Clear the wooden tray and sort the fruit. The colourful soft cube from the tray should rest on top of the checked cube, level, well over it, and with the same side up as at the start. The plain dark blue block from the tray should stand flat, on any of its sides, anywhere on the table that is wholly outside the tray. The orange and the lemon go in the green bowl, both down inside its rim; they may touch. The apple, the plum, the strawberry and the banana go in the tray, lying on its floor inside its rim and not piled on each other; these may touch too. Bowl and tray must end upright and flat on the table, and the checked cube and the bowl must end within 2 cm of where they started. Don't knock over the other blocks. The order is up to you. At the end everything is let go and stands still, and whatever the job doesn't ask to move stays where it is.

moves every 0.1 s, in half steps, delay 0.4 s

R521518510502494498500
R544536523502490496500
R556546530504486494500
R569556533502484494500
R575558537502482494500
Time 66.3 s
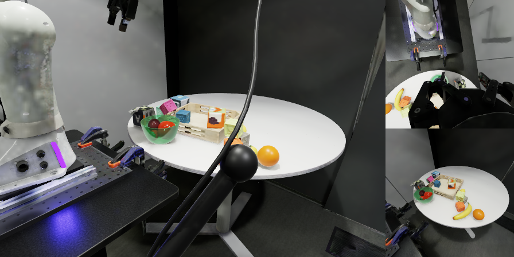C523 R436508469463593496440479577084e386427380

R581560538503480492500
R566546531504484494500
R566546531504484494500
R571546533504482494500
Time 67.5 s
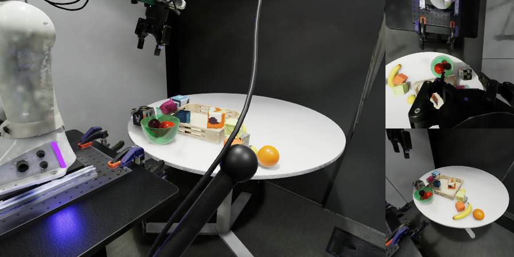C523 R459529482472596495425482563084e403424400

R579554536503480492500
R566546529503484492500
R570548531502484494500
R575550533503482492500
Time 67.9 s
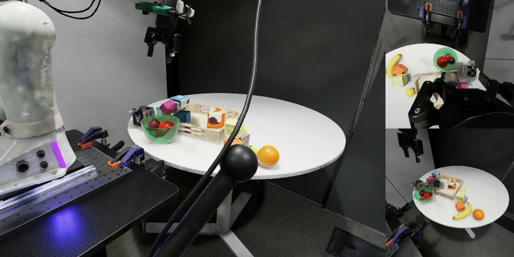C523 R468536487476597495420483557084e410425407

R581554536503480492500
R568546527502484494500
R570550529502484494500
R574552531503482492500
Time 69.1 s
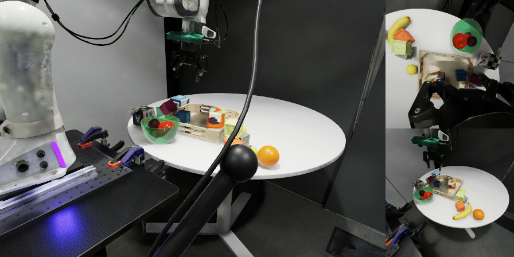C523 R494558501487599495408490538084e428435428

R581558536503480492500
R568550529501482492500
R570552531501482492500
R571552533503482492500
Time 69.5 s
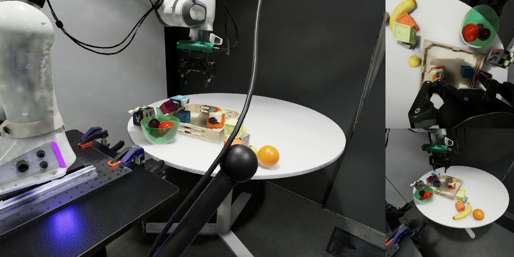C523 R502565505490599497405492532084e434441434

R571550533504482494500
R564546529504484494500
R552536522502488496500
R544530521502490496500
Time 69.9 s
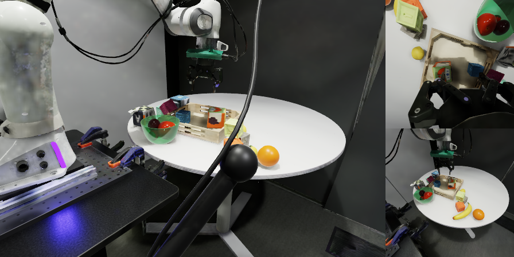C523 R511572510494600497403495524084e440447439

R538524519502490496500
R533522516502490496500
R531520514502490496500
R527518510502492496500
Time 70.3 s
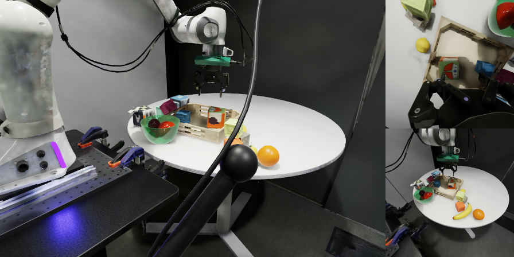C523 R518578513497600498402497519084e445454442

R527518510502492498500
R525516508502492498500
R525516508502492498500
R521514506502494498500
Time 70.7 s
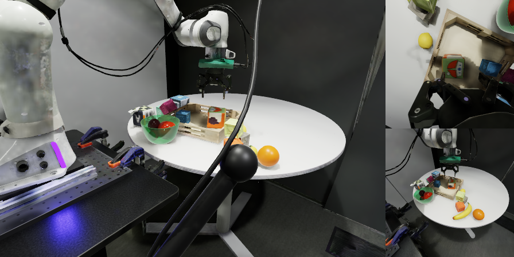C523 R522580515498600499401498516084e447457444

R514510505502494498500
R510508503
R508504501
R508504501
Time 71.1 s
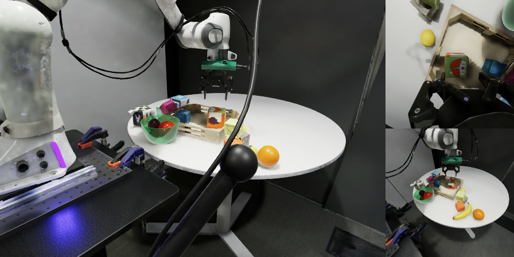C523 R524582516499600499401499514084e448460445

R508504501
R506504500
R504504500
hold
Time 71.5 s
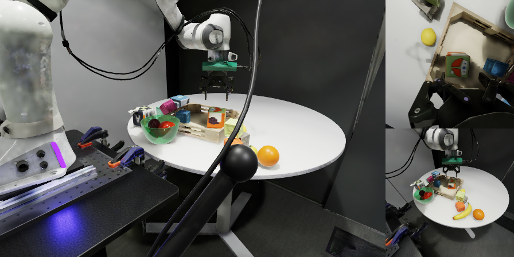C523 R525583517499600499401500513084e449461445

hold
hold
hold
hold
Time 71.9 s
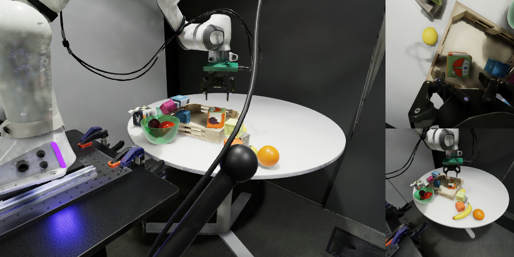C523 R526583517500600500401500512084e449461445

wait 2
R499516490500504500500
R501532482500508500500
R499540482500508500500
R497544484500506500500
R495540488
R493534492
R494532494
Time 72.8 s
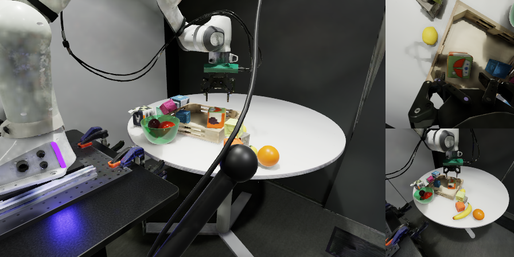C523 R526585517500600500401500512084e450462445

R494530496
R496530496
R496526496
R496524498
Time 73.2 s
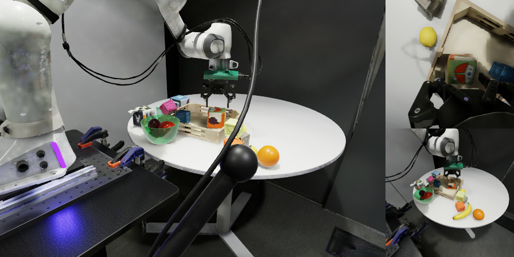C523 R527591515500600500401500512084e451465446

R498520498
R498520500
R498520500
R498516502
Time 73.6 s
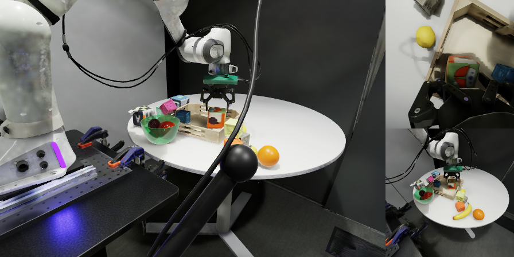C523 R526596515500600500401500512084e452467447

R500510502
R500504502
hold
hold
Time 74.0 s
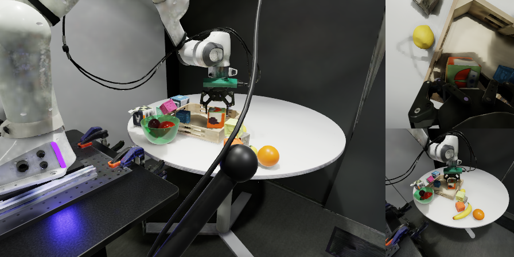C523 R526599515500600500401500512084e453468447

hold
hold
hold
R498502502500502500460
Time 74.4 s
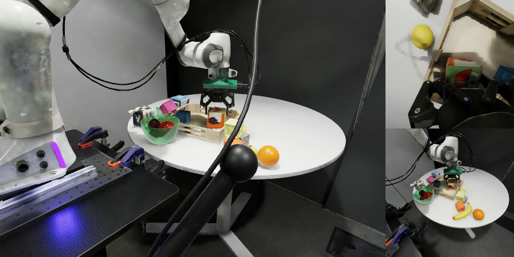C523 R526599515500600500401500513084e453469448

R498502502500502500460
R498502502500502500460
R498502500500500500460
R498502500500500500460
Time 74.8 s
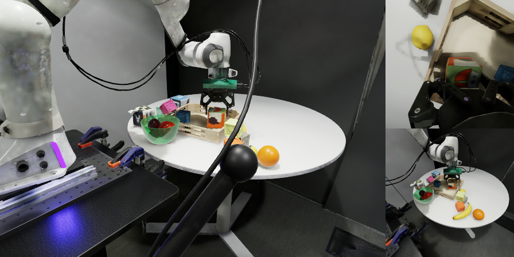C523 R526599515500600500401500514083e453469448

R498502500500500500460
R498502500500500500460
hold
R498476500
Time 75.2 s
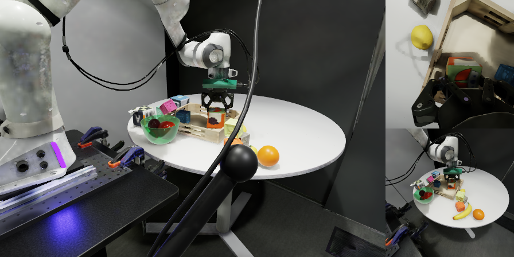C523 R526599515500600500401500515069e453469448

R498448498
R490406499
R480368495
R443354492496502502490
R407356487496506502490
R382392483494512504490
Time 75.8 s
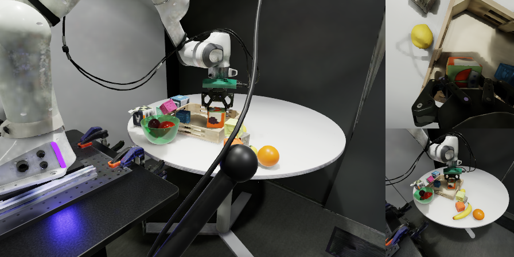C523 R526598516500600501401500515069e452468447

R372428475494518504490
R374454471494520502490
R407472467496516502490
R414476470498514500490
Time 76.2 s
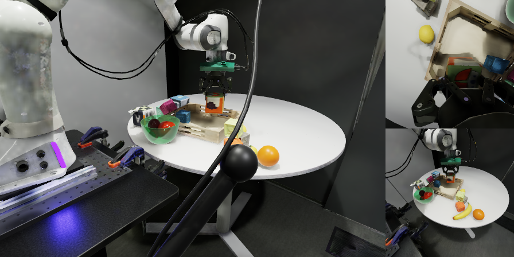C523 R522581520501600502401501516069e447459445

R416478472498514498490
R406476477498516498490
R422476480500512498490
R418474482500512498490
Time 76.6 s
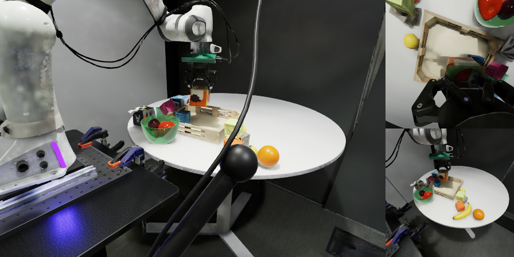C523 R506575520499600500403499524069e438449443

R416474480500512498490
R406474481500514498490
R424476482500510498490
R420474482500510498490
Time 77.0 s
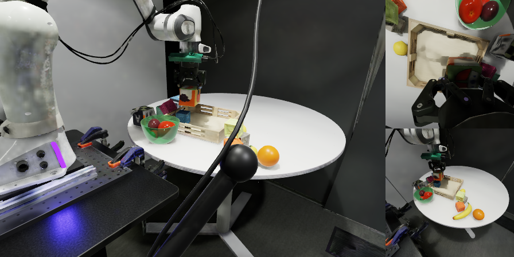C523 R494575520499600500405499531069e433445441

R416474482500512498490
R406474483500514498490
R425476484500510498490
R421474484500510498490
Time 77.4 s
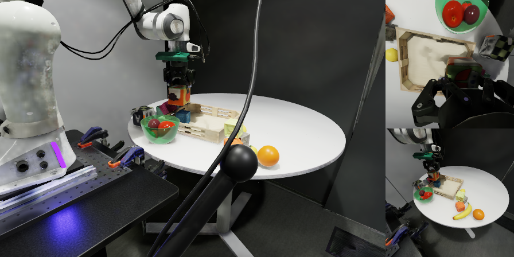C523 R483574521499600500407499537069e428442440

R417474484500512498490
R407474487502514498490
R425476486502510496490
R421478486502512496490
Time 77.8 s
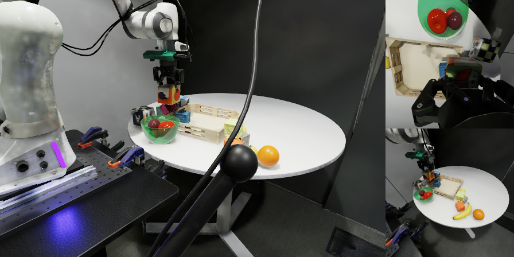C523 R471573521499600499409499542069e423439438

R421480484500514496490
R417480484500516496490
R435480485500510496490
R453496483500506496490
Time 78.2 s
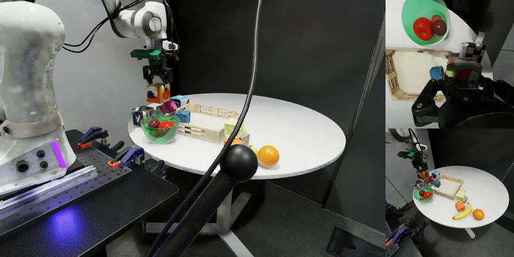C523 R459572522498600500413499548069e419436437

R471510482
R481520481
R483522485
R485520489
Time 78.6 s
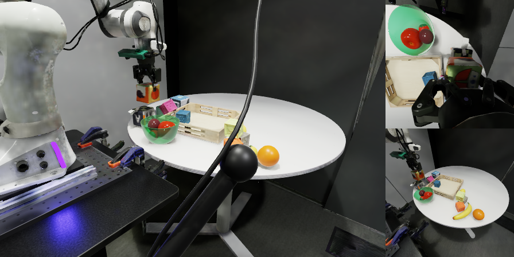C523 R448572523498600500416499555069e415435435

R491518493
R495516492
R500514494
R500514494
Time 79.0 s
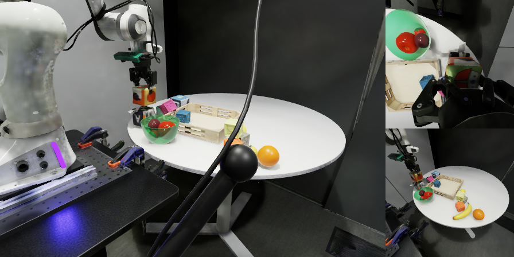C523 R444575522498600500417499556069e414435436

R500514494
R500510494
R500504494
R500500494
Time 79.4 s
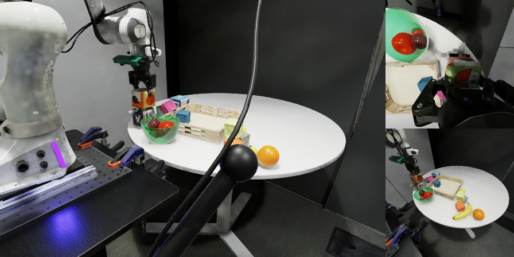C523 R444578522498600500417499556069e415436438

R500498494
R500496494
R500496494
R500496494
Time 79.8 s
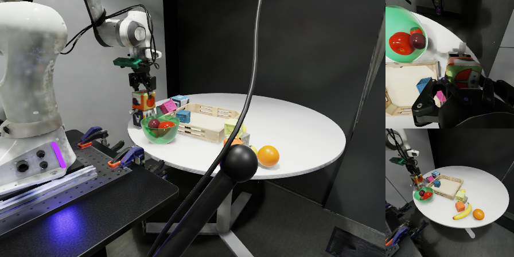C523 R444580522498600500417499556069e415437439

R500496494
R500496494
R500496494
R502494494
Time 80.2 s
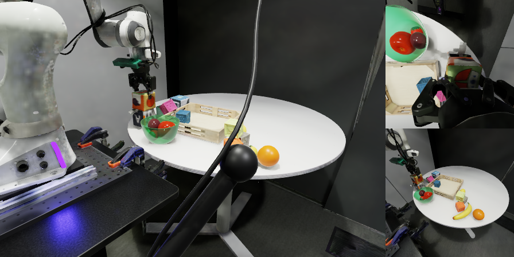C523 R444581522500600500417500555069e415437439

R502494496
R502496498
hold
hold
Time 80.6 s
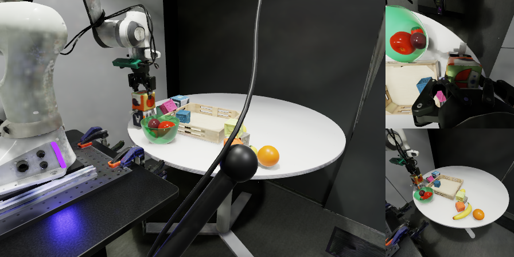C523 R443581521500600500417500555069e415437439

hold
hold
R500498500500498500515
R500498500500498500515
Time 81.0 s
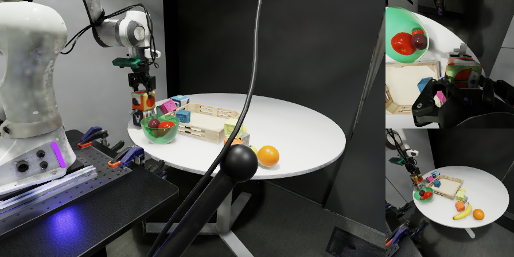C523 R444580521500600500417500555069e415436438

R500498500500498500515
R500498500500500500508
hold
hold
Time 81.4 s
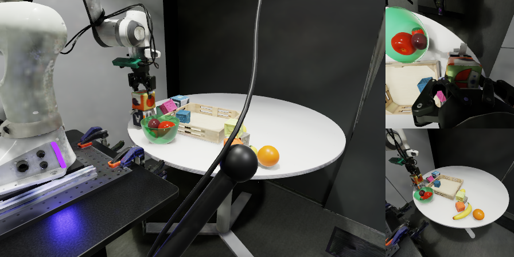C523 R444580521500600500417500555072e415436438

R500474500
R502450500
R522424500
R544408501498504502500
R548428500498518502500
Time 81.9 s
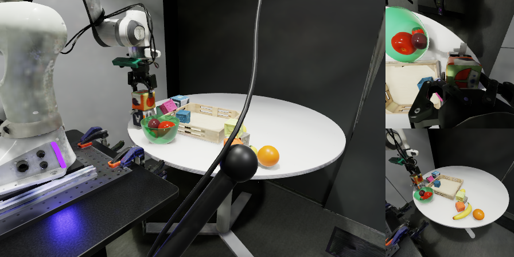C523 R444580521500600500417500555084e415436437

R542456503498532502500
R534486505498544502500
R527506508498550502500
R531516512498554504500
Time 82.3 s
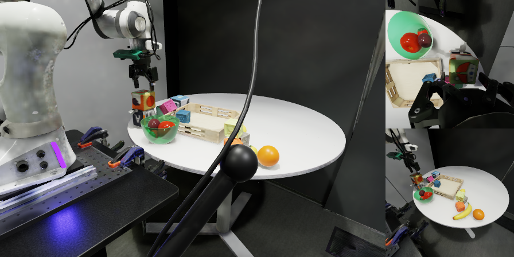C523 R447570521501600500418500557084e414433433

R539524515498554504500
R549530518498556504500
R556536522498556504500
R560540524498556504500
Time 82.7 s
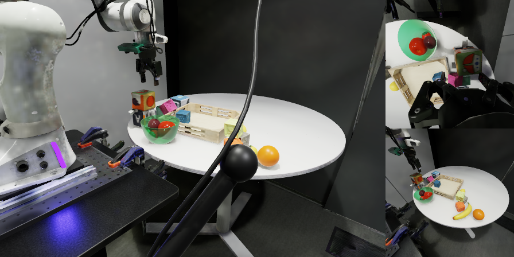C523 R453566520501600501430501571084e414432430

R560542526498556504500
R562542525500556502500
R562542525500556502500
R562542525500556502500
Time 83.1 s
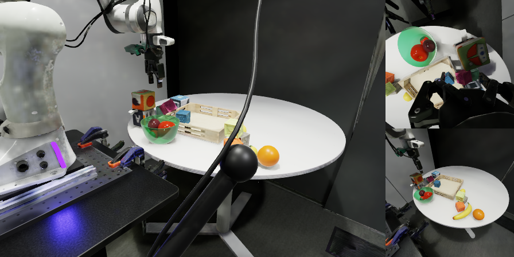C523 R459568519501600500451500587084e416434432

R564542527500556502500
R564542527500556502500
R564544527500556502500
R564544527500556500500
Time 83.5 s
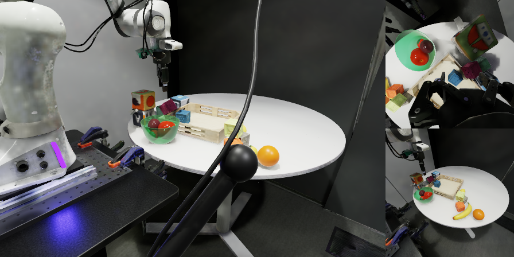C523 R468572520500600500476500597084e419437437

R562544525500552500500
R548536525500540500500
R540534525500540502500
R536532523500542502500
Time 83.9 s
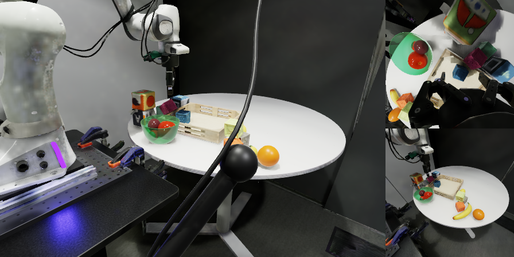C523 R476575521500600500502500600084e422440441

R528526522500534502500
R523530518500524502500
R517532519500514502500
R515534517498510502500
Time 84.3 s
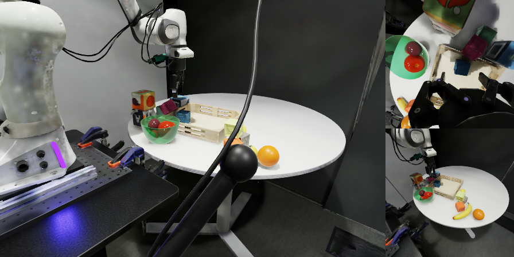C523 R483579521500600500523500597084e425444445

R515534517498508500500
R515534517500506500500
R515534517500506500500
R513532517
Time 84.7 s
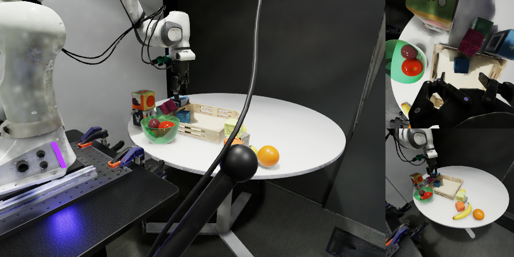C523 R486581522500600500534500594084e426446447

R513526517
R511522517
R509518517
R509516517
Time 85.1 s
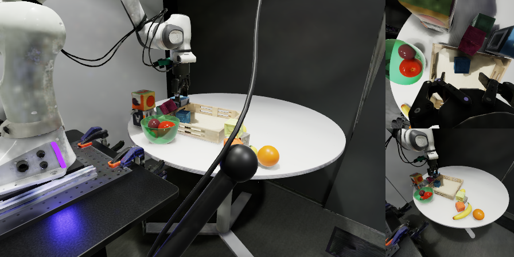C523 R487583522500600499535501594084e427448448

R507516518
R507516516
R505514512
R502508506
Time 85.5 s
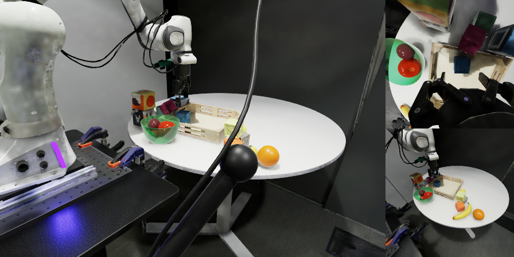C523 R487584522500600499535501594084e427449449

hold
R498496500
R496494500
R496496498
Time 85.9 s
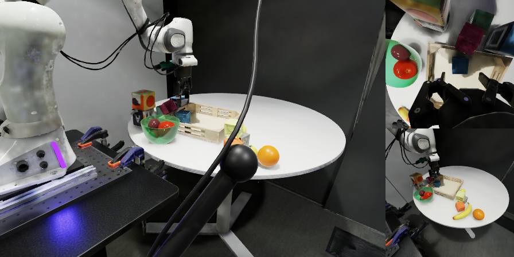C523 R488587524500600500537500593084e428450451

R496496496
R498496496
R498496496
R498496496
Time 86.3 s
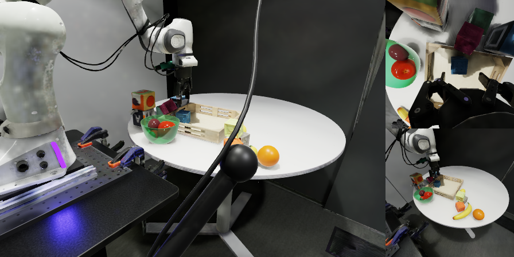C523 R489587525500600500537500593084e428451451

R496496496
R496496496
R496496496
R496496496
R496498496
R496498494
R496500494
R498500496
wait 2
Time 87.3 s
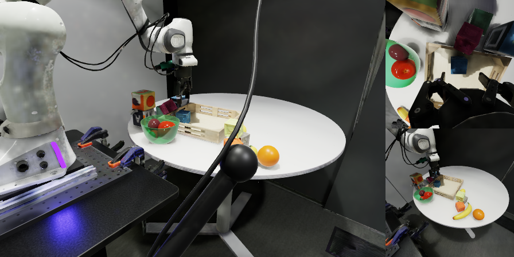C523 R489587525500600500537500593084e428451451

hold
hold
R498526504500500500490
R497548508500500500490
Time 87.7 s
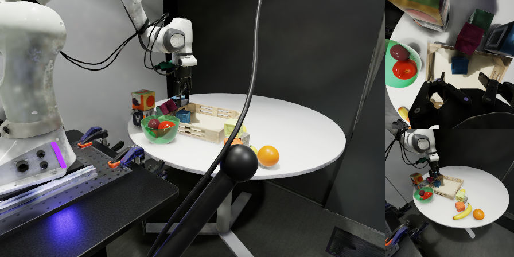C523 R488587524500600500537500593084e427451451

R497550510500500500493
R501562512
R507564514
R509556515
R511552515
R513546519
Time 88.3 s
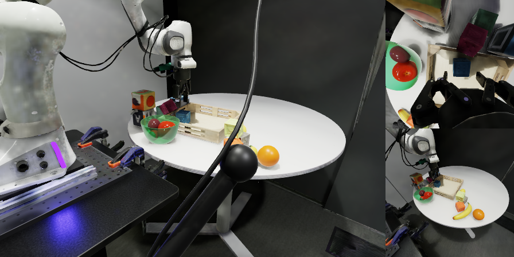C523 R487590523499600499537501593074e428452452

R513542519
R514534521
R514532521
R514532521
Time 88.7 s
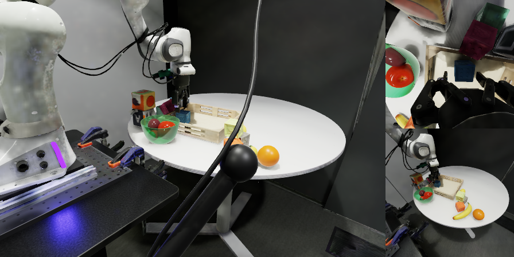C523 R486596522499600498537502593074e428455454

R513534519
R513538519
R515536519
R515530519
